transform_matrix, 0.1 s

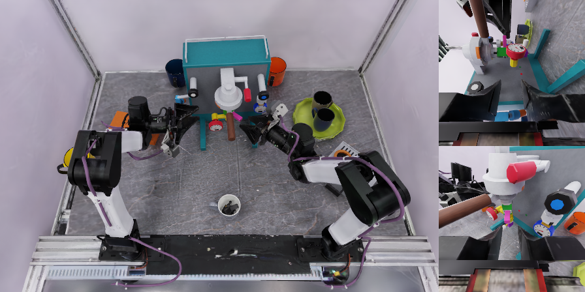R 362 -55 175, 65 76 4, 76 -65 -2, 37. L 400 114 165, 7 -100 -5, -7 4 -100, 46. Camera -162 11 952, 49 3 -87, 1 -100 -2
right matrix: -0.013 0.760 0.649 0.362 -0.042 -0.649 0.759 -0.055 0.999 -0.017 0.041 0.175; gripper: 0.037
left matrix: -0.995 -0.066 0.074 0.400 -0.077 0.044 -0.996 0.114 0.063 -0.997 -0.049 0.165; gripper: 0.046

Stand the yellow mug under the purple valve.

right matrix: 0.013 0.777 0.630 0.347 0.007 -0.630 0.777 -0.065 1.000 -0.006 -0.013 0.174; gripper: 0.038
left matrix: -0.867 -0.403 0.292 0.387 -0.328 0.022 -0.944 0.155 0.374 -0.915 -0.151 0.143
